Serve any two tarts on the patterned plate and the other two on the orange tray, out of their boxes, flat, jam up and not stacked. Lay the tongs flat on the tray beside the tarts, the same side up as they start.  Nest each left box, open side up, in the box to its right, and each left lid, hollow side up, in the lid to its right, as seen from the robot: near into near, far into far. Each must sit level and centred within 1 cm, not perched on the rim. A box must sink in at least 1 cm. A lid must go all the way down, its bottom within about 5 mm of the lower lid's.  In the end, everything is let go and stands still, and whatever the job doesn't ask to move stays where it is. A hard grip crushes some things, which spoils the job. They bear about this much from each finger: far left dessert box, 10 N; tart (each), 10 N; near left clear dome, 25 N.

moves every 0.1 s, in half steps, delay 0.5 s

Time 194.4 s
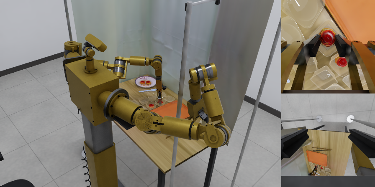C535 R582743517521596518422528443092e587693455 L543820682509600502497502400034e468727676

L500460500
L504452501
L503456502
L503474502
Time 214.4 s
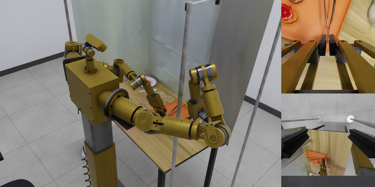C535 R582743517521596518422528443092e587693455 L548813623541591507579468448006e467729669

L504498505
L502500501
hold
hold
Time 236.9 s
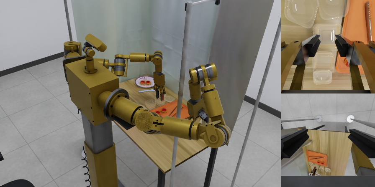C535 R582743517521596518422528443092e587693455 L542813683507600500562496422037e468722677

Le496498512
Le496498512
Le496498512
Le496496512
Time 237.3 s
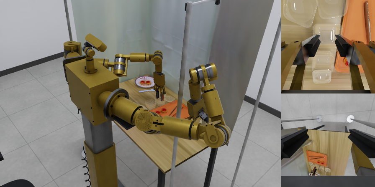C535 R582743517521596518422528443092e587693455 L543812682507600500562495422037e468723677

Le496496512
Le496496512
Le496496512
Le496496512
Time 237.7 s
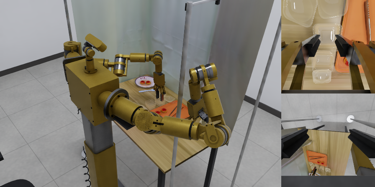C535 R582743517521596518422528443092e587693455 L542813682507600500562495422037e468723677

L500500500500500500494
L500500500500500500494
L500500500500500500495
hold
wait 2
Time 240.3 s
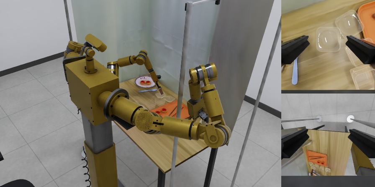C535 R582743517521596518422528443092e587693455 L546812707538592508527498404085e449754708

L509538494504500498500
L504548495
L501548496503500500500
L500530500
L497516498
L500504500500500500490
L500502500500500500490
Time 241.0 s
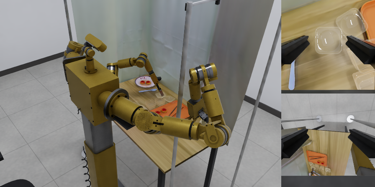C535 R582743517521596518422528443092e587693455 L547817707539592510527499404085e448756707

L500500500500500500493
hold
hold
hold
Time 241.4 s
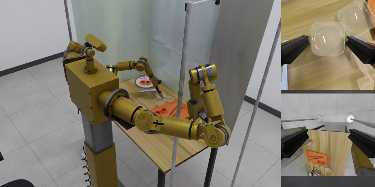C535 R582743517521596518422528443092e587693455 L547823707539592511527500404084e447759706

hold
hold
hold
hold
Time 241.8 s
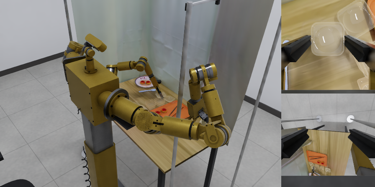C535 R582743517521596518422528443092e587693455 L547823707539591511527500404077e447759706

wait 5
L501484498
L502468497
L512448494500490500500
L521434488501480498500
L545462469504462495500
L563498452505448494500
L560512442505452494500
L552514446505454496500
L538506458504468498500
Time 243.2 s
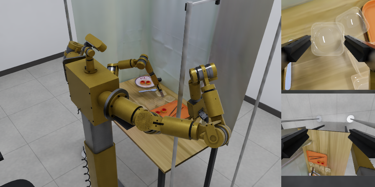C535 R582743517521596518422528443092e587693455 L548816707538592513532500405077e451755703

L520498473503482500500
L511494488501492498500
L503492510
L504496505
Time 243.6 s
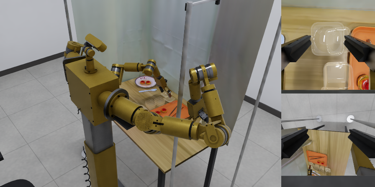C535 R582743517521596518422528443092e587693455 L559816700534590529565500424077e461745685

L502498504
hold
Le498510506
Le498510506
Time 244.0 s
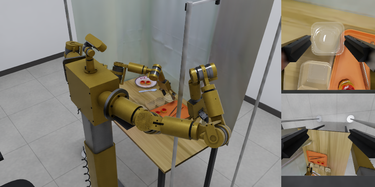C535 R582743517521596518422528443092e587693455 L563816693531589533574499433077e466733670

Le498512506
Le499514509
Le497516510
Le497518510
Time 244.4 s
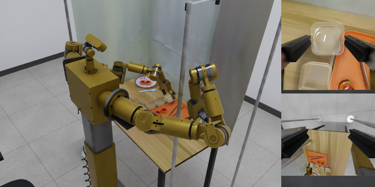C535 R582743517521596518422528443092e587693455 L563816694531589534574500433077e466732669

Le496520509
Le496522509
Le496522509
Le496524509
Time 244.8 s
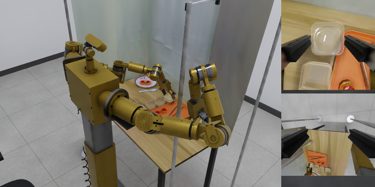C535 R582743517521596518422528443092e587693455 L563816694531589534574500433077e466731669

Le496524509
Le495524511
Le495524511
Le496526509
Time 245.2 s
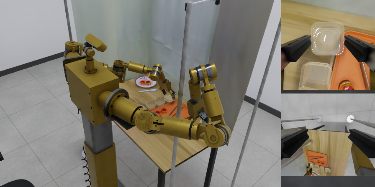C535 R582743517521596518422528443092e587693455 L563816694531589534574500433077e466730669

Le496526509
Le496526509
L497510498506498499500
L494518498510496500500
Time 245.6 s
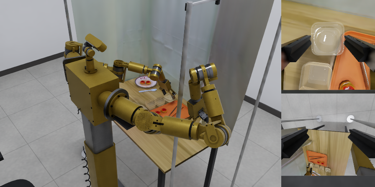C535 R582743517521596518422528443092e587693455 L563816694531589534574500433077e466730669

L494524495
L498524496
L498514499
L499504502
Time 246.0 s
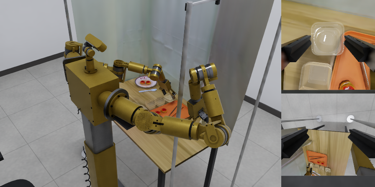C535 R582743517521596518422528443092e587693455 L563815695531588535575500433077e466730668

hold
hold
L500500500500500500510
L500500500500500500510
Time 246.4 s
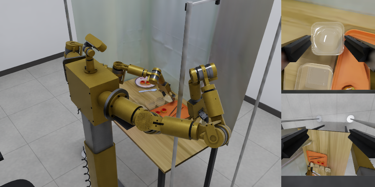C535 R582743517521596518422528443092e587693455 L563819695532587538575502434077e466732666

L500500500500500500507
hold
hold
hold
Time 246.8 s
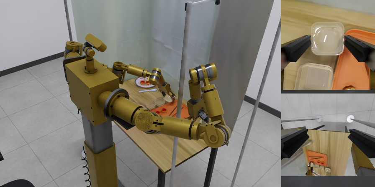C535 R582743517521596518422528443092e587693455 L563819695532587538575502434078e466733666

hold
L499478502
L499456504
L478428499
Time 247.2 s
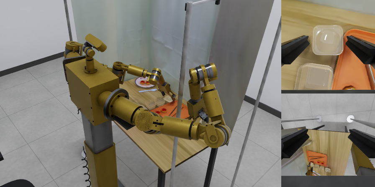C535 R582743517521596518422528443092e587693455 L563819695532587538575502434085e466732668

L452408495e498472655
L453416503e494474620
L470446503
L485478504
L498494503
hold
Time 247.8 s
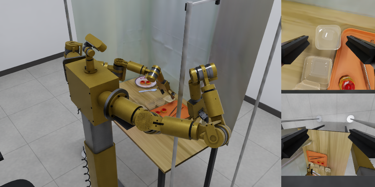C535 R582743517521596518422528443092e587693455 L558811692530587538575503434085e466729676

hold
hold
hold
hold
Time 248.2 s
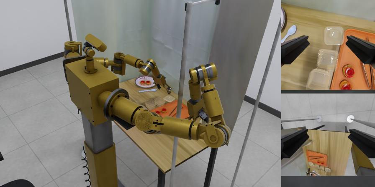C535 R582743517521596518422528443092e587693455 L553801692531587538575502434085e466726691

hold
hold
hold
hold
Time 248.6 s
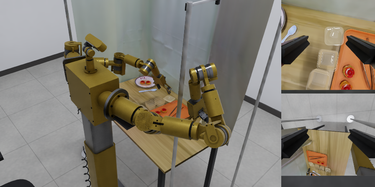C535 R582743517521596518422528443092e587693455 L553801692531587538575502434085e466726691

hold
hold
hold
hold
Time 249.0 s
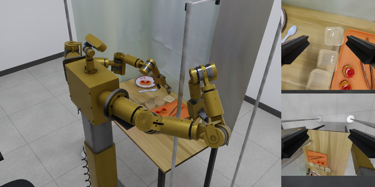C535 R582743517521596518422528443092e587693455 L553801692531587538575502434085e466726691

done
